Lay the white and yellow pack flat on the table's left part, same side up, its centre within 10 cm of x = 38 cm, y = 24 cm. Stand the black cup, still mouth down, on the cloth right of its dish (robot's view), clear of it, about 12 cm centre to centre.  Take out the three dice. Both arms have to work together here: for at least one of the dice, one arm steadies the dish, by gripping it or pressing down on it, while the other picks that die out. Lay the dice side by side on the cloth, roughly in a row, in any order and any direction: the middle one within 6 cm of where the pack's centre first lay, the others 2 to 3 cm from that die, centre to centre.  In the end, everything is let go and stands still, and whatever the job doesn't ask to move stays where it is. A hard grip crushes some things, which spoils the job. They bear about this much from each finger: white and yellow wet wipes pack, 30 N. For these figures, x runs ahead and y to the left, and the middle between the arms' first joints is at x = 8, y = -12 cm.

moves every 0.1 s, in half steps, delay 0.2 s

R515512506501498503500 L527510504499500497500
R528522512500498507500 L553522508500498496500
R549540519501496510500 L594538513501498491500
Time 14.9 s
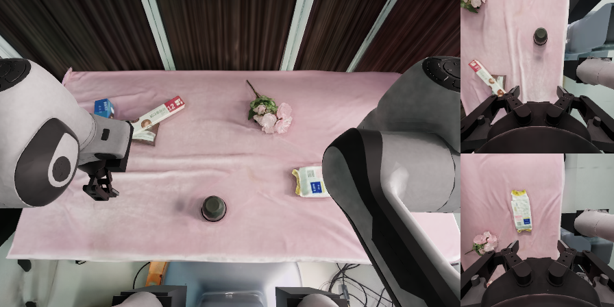C566 R564643299499600497496497400085e562558182 L437644301501600498499498400085e436557184

R567556525498496511500 L626556518501496491500
R579572532498494511500 L647572521499496490500
R587580537497494510500 L658580523496496491500
R591584539495494509500 L662584525494494490500
R591584539495494509500 L661584527494494490500
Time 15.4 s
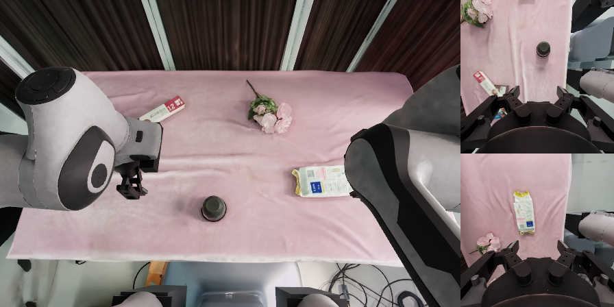C566 R572648302493600500497500400085e563556186 L454649303505600501500501400085e436556188

R592582540495494509500 L662582528494494490500
R593578543495494509500 L663578530494494490500
R592576545495494509500 L665576531494494490500
R588576547496494511500 L668576533495494488500
R587578549496494511500 L669578532494496487500
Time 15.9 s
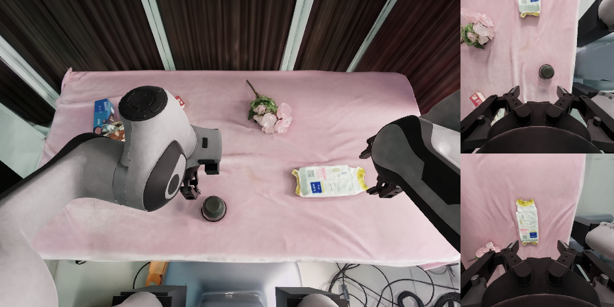C566 R588662308487599500500500400085e567552202 L483662307510599502501502400085e439551204

R587580549496496511500 L672578531494496487500
R589580550496496511500 L672580531494494487500
R589582550496496511500 L674580532494494487500
R588578547497494510500 L665578531493494489500
R587578546497494510500 L655578532494496490500
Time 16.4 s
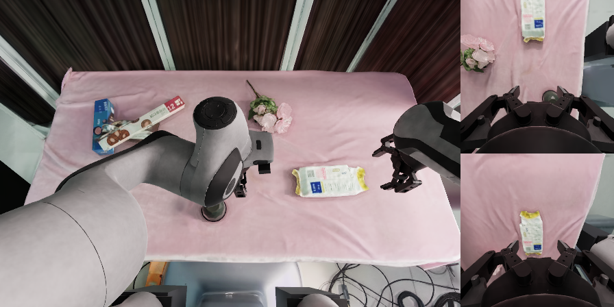C566 R603673314479598500502500400085e571551222 L512673311516599503503503400085e447551225

R576570540498494511500 L635570530496496491500
R568562535498494511500 L619564530498496492500
R551550528497494512500 L593552524498496492500
R538538522497494512500 L574542520500496493500
R523526516498496511500 L546528516
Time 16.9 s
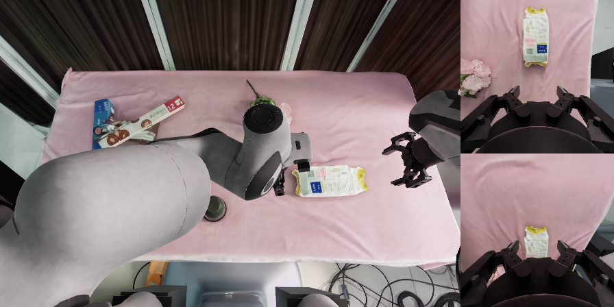C566 R617684320474597499505501400085e574555242 L538684315523597502506500400085e456557245

R512516512498498508500 L526520511
R503510506499498506500 L513514505
R499508506499498506500 L509510505
R497508505 L507510504
R498508503 L507510504
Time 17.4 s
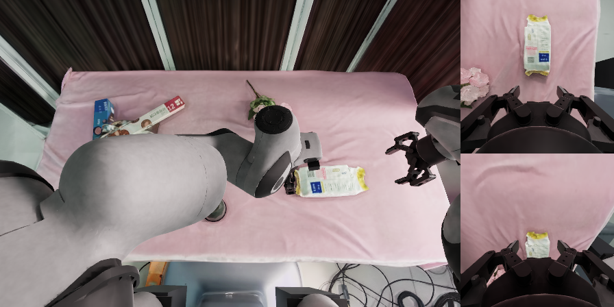C566 R621687322471596498506500400085e576557249 L544687317526596502507500400085e459560251

R501510503 L508512502
R503510502 L506510501
R503508502 L504508500
L502504501
hold
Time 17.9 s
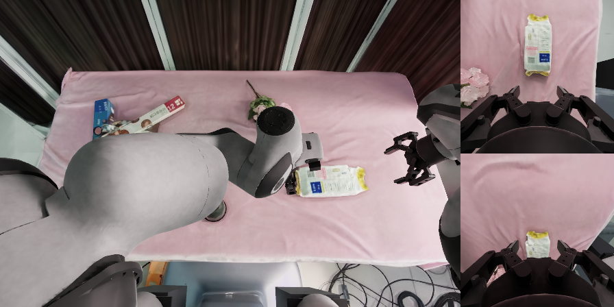C566 R621688322469595498507500400085e576558251 L545688317526597502507500400085e459561252

R497496501
R497496501
R497496498
R497496498
R497496498
R497496498
R497496498
R498496499
R499496497
R499496497
R497496498
R497496498
R497496498
R498498496
R498500496
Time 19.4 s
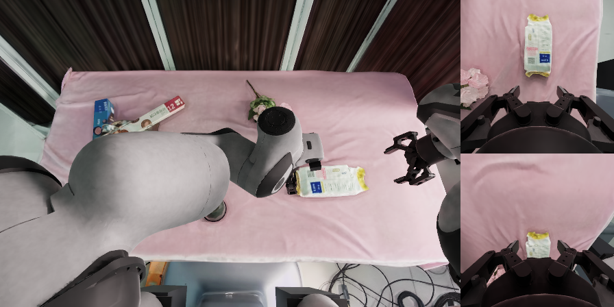C566 R621688323469595497507500400085e576559252 L545688317526597502507500400085e460561253

R498502496
hold
hold
hold
hold
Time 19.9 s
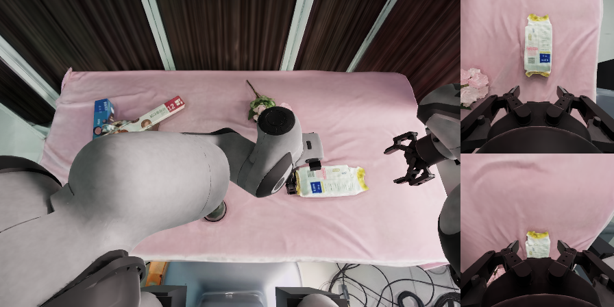C566 R621688322469595497507500400085e576558251 L545688317526597502507500400085e460561253

hold
hold
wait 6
R500520500502500489460 L503522502499500506460
R497540501501500482460 L505540503499500513460
R497540498500500484460 L508542502497500512461
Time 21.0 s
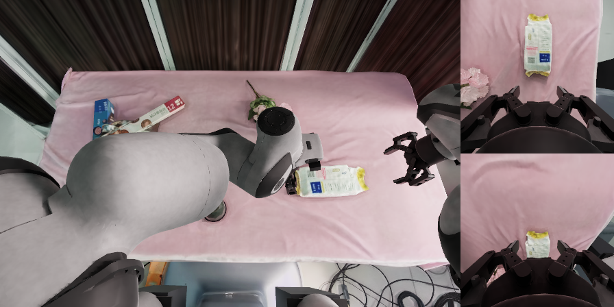C566 R621688322469595498507500400085e576558251 L545688317526597502507500400084e460561252

R491544495498498483474 L517550503497500510476
R494542494497498485488 L525554505495500509490
R498542496497498485500 L526556511495500509500
R500540496497498485500 L527554513496500507500
R504536498496498486500 L527548513497500505500
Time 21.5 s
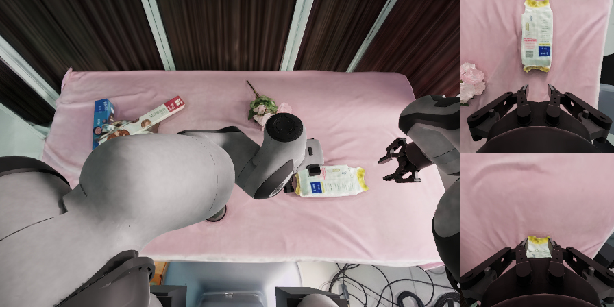C566 R620694323477597500506502400044e575558252 L543693316518598503507501400045e462562253

R505536499495498485500 L526542515496500507500
R505534499495498485500 L524540514496500507500
R507536500496496484500 L525538512497500510500
R505538499495496481500 L525538512497500510500
R505534499495496485500 L523534511498498508500
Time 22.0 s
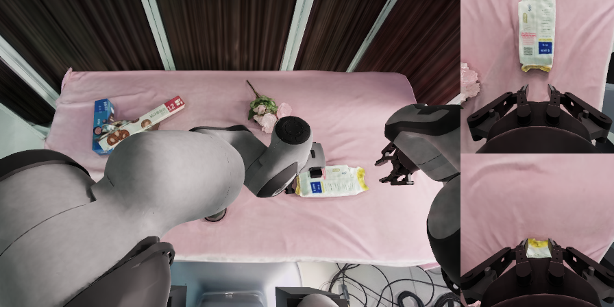C566 R619698322485599502505502400044e574559253 L543698316512599502507501400045e466565256

R504528500494498490500 L523530511
R507522500495498493500 L522524510
R511518502494498494500 L520522509
R512516500494498494500 L519520511
R511516502494498494500 L519520511
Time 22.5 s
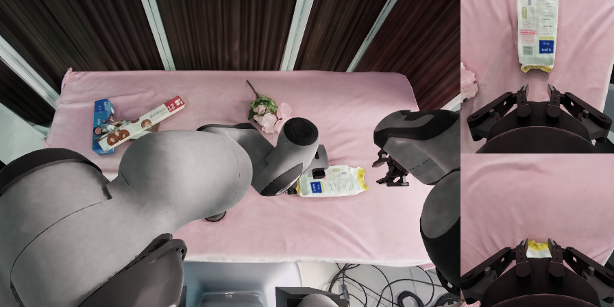C566 R618701322489599502506502400044e573559254 L544700316509600502507501400045e468567257

R511516502496498495500 L518518508
R510512503 L515516506
R509508505 L508510502
R506502506
R504498505 L498496499
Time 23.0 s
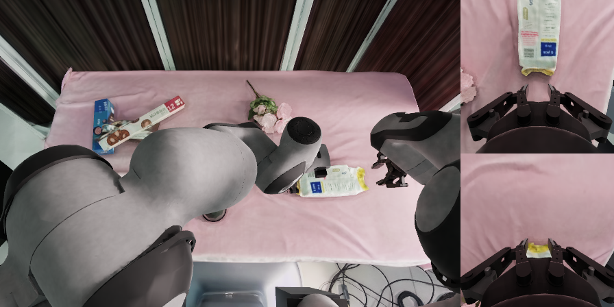C566 R619703322491600500506500400044e573560255 L546703318508600501507500400045e469569259

R502496501 L496492500
R498496499 L497492498
R498496496 L495492497
R495496497 L495492497
R495496497 L495492497
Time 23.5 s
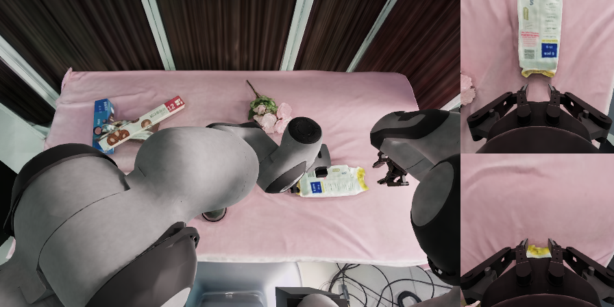C566 R620703323492600499507500400044e573560257 L547704318509600501507500400045e470570260

R495496497 L495492497
R495496497 L495494497
R495496497 L495496497
R495496497 L495498497
R495496497 L496500495
R497496498 L496500495
R497496498 L497502498
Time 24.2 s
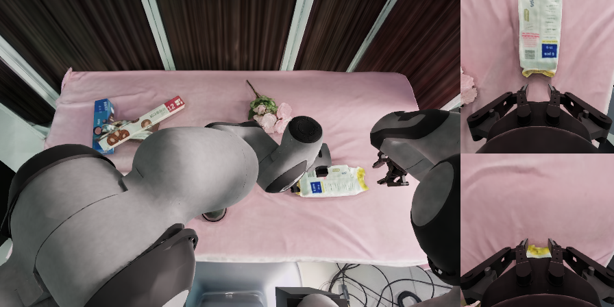C566 R620703323492600499507500400044e573560257 L547703318508600501507500400045e470569260

R497496498 L498500499
R498496499
hold
hold
hold
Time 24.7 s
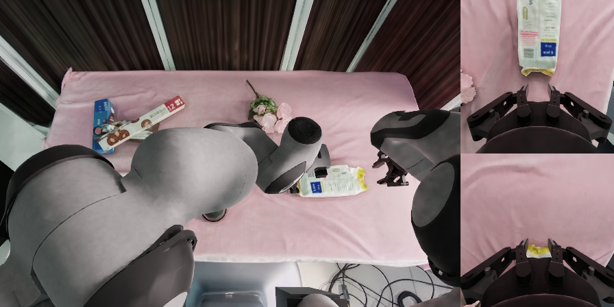C566 R620703323491600499507500400044e573560256 L546703317508600501507500400045e470569259

hold
hold
hold
hold
hold
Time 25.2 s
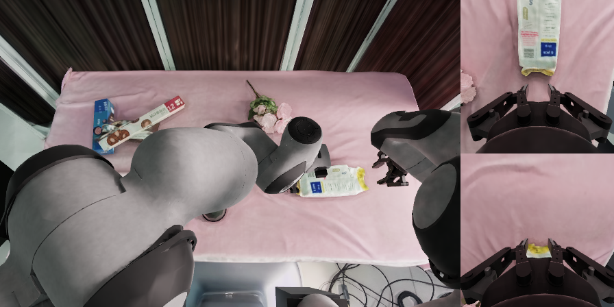C566 R620703322491600499507500400044e573560256 L546703318508600501507500400045e470569259

R502514501 L502514501
R500526500 L502528501
R499538502 L502538501
R500544504 L505544503
R505544507 L510544503
R507546508 L514544504
R508544510 L516542505
R508544510 L518540506
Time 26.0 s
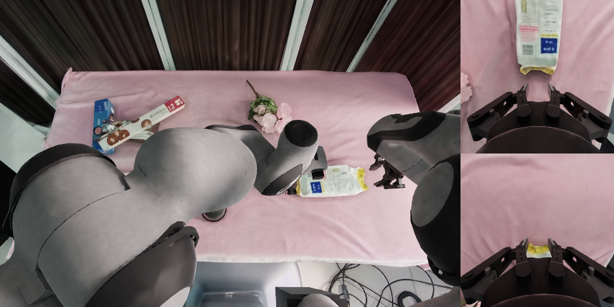C566 R618705321491600498506499400044e573561257 L545706317508600501508500400045e470570260

R507540511 L518534506
R509538512 L518534508
R509538512 L520534509
R509532512 L520530509
R511528513 L519526511
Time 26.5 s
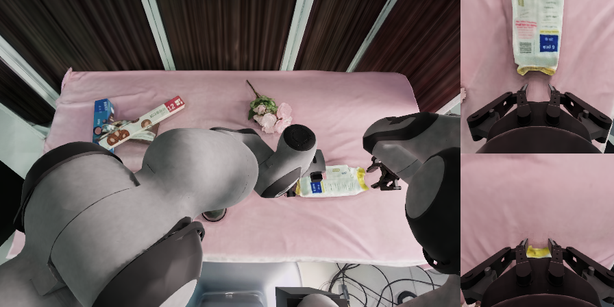C566 R617709321491600498506499400044e573562259 L545709317508600500507500400045e471571262

R511526513 L519522511
R511524513 L519520511
R511524513 L519518511
R511524513 L519518511
R512522512 L517518510
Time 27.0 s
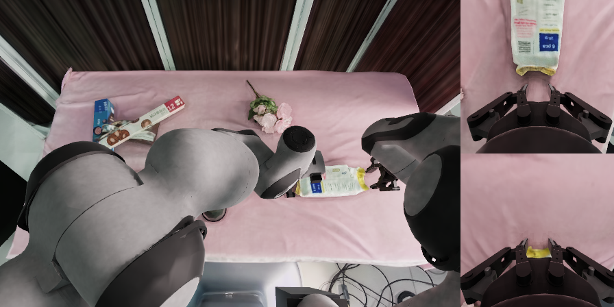C566 R617710321491600498506499400044e573563261 L545711316508600501507500400045e472572262

R510516511 L512516507
R507508508 L507510504
R503500506 L502502504
R501496503 L499496502
R497494501 L497492501
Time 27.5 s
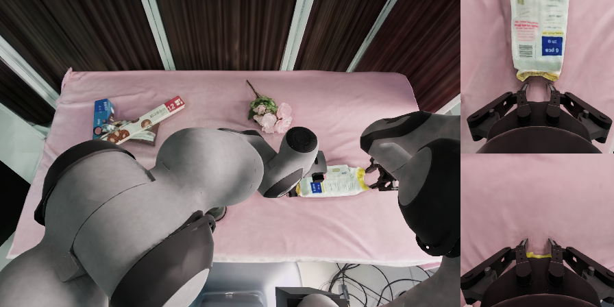C566 R619713322491600499507499400044e574565264 L548714318508600501507500400045e474575264

R497494498 L497492498
R498494496 L495494497
R498494496 L495494497
R498494496 L496494495
R498494496 L496494495
R496494495 L496494495
R495494497 L496494495
R495494497 L496494495
R496494495 L496496495
R496496495 L494498494
R496498495 L494500494
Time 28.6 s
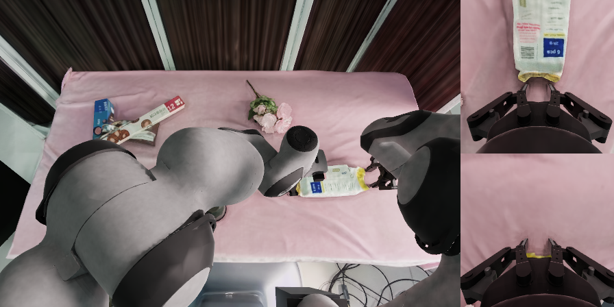C566 R619713323492600499507500400044e574565264 L548713318509600501507500400045e474575264

R498500496 L496500495
hold
hold
hold
hold
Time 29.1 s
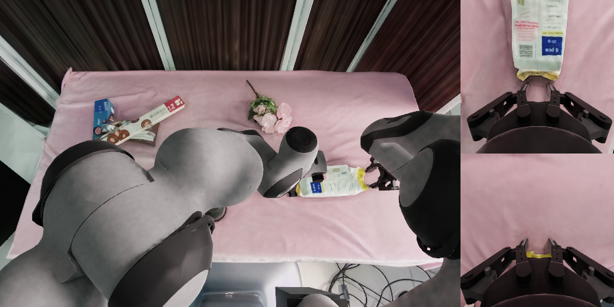C566 R618713322491600499507500400044e574565263 L547713318508600501507500400045e474574264

R493500500 L508500502
R487500499 L515500502
R479500500 L522500501
R475500499 L529500503
R472498500 L531500506
R474498501 L532502509
R474498501 L531506511
R473500503 L534508513
R468500502 L539508513
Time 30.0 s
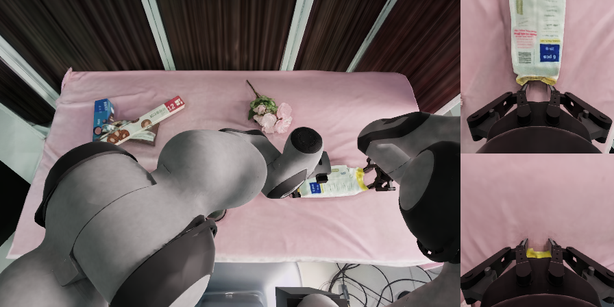C566 R616713322490600499508500400044e573564262 L549712317508600501507500400045e474574263

R467500501 L543510514
R467494501 L542504515
R468488502 L542498515
R468474502 L542486515
R469462501 L543472514501502494500
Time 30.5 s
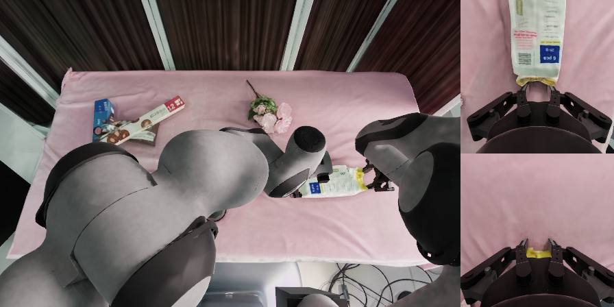C566 R615713322491600500508501400044e573563262 L550711316506600500508500400045e475574263

R469452498 L541460513501502494500
R466448494 L539450509501502494500
R465460493 L538458506501502494500
R466476491494500503500 L537470503500502493500
R467490490494500503500 L538484502500502493500
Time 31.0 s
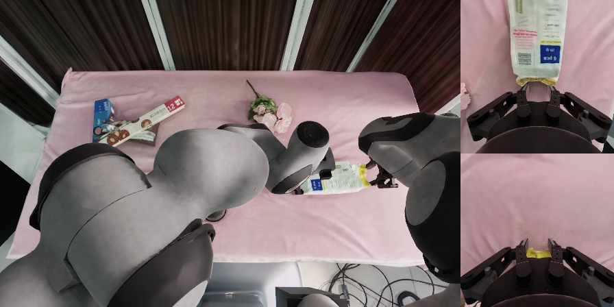C566 R615706323492600502507502400044e572561258 L550707318506600501508500400045e474573262

R467500490492500502500 L539494500498502492500
R467502490492500502500 L539498500498502492500
R467502490492500502500 L539498500498502492500
R467502490493500500500 L539496500498502492500
R468502491493500500500 L539496500498502492500
R452502495493500500500 L526496503498502492500
R438502499495500501500 L512496507499502490500
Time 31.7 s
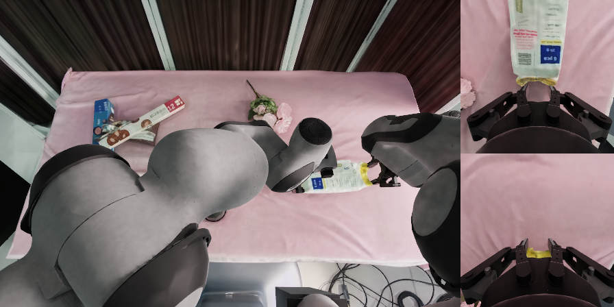C566 R615704323492600502507503400044e572560255 L550705318505600501508500400045e473572261

R415500503495500501500 L488496512499502490500
R395500506 L468494516501502491500
R378498510 L452490518502502489500
R371498510 L444488521503502488500
R385498507 L458486517503504488500
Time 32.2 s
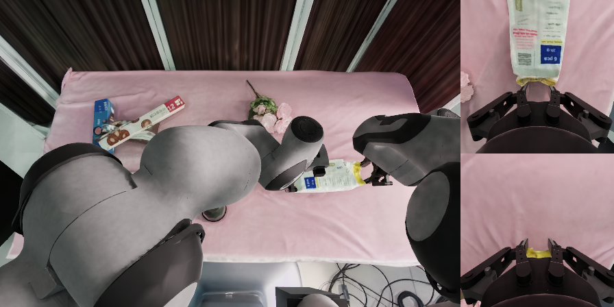C566 R608704324492600501507501400044e570559255 L543706319503600500508499400045e471571261

R386498505 L459486515501504487500
R386498505 L459486515501502487500
R380498507 L454488515502502485500
R403498504 L477488512502502485500
R401498503 L474488513502502485500
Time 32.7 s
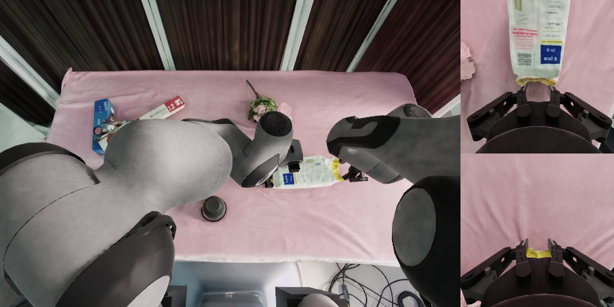C566 R591704327491600500507501400044e566558254 L526706323502600500508499400045e464567260

R397498502 L470486512502502485500
R386498505 L460486514504502486500
R406498503 L477486512504502486500
R400498502 L472486512503502488500
R397498502 L470486512503502488500
